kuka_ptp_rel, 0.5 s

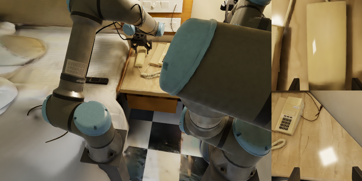R joints 68 -114 135 -134 -73 -22, 440 -197 505, 49 12 -87, 8 -99 -9, 76. L joints 76 -42 83 -132 -91 168, 727 203 212, 0 0 -100, 4 100 0, 76. Camera -328 2 1023, 65 17 -74, 17 -98 -8

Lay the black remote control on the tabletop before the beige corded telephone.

R: GRIP(75.8)
L: PTP_REL {A1 -0.02, A2 -2.69, A3 -0.30, A4 3.02, A5 0.00, A6 -0.02}
L: GRIP(76.3)
